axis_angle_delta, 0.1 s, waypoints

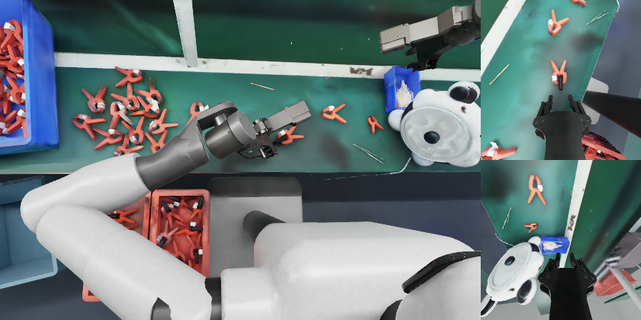R 468 -292 196, 16 -19 -97, 98 13 14, 26. L 285 40 56, 13 -49 -86, -91 -40 9, 40. Camera 150 195 718, 13 -10 -99, -2 -99 10

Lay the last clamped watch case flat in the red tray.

right position: 0.0 0.0 0.0; rotation: 0.23 0.22 0.95 0.4; gripper: 2.6
left position: 0.0 -0.5 -0.8; rotation: -0.74 0.57 0.36 0.9; gripper: 4.1
